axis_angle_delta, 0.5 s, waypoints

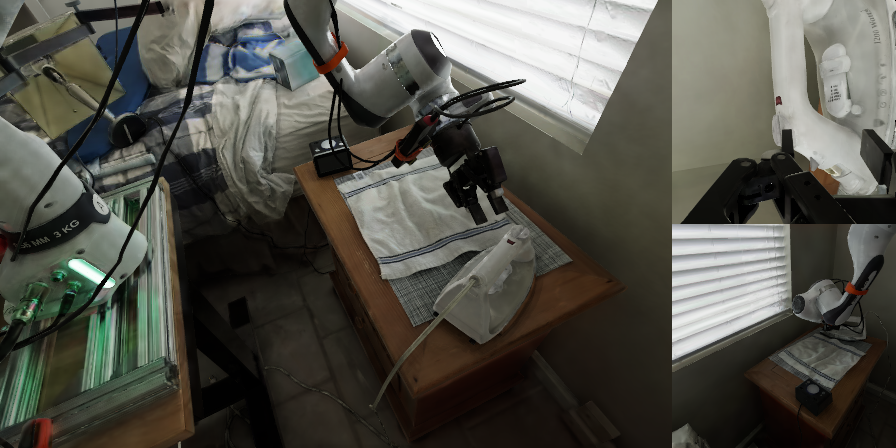R 622 -235 393, -10 -87 -49, -8 50 -86, 53. Camera 276 -504 832, 18 65 -73, 90 -42 -15

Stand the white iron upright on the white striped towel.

position: -3.6 -1.5 -0.7; rotation: -0.98 -0.11 -0.17 29.8; gripper: 5.3
